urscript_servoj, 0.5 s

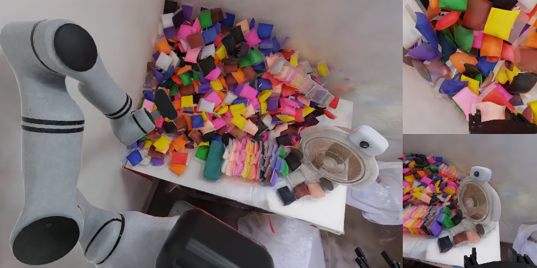R joints -20 100 -23 -100 -91 -106 118, 230 -430 208, 75 28 -60, 37 -93 3, 64. L joints -98 -57 36 -123 -50 42 -267, 313 375 121, 32 38 -87, -43 -76 -49, 48. Camera 130 37 796, 31 17 -94, 47 -88 -1
servoj([-0.3441, 1.7474, -0.4040, -1.7418, -1.5904, -1.8496, 2.0630]) # right
rq_move(0) # right
servoj([-1.7128, -0.9980, 0.6306, -2.1380, -0.8652, 0.7390, -4.6571]) # left
rq_move(64) # left

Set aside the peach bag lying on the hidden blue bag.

servoj([-1.6969, -1.0116, 0.6251, -2.1326, -0.8489, 0.7474, -4.6693]) # left
rq_move(96) # left
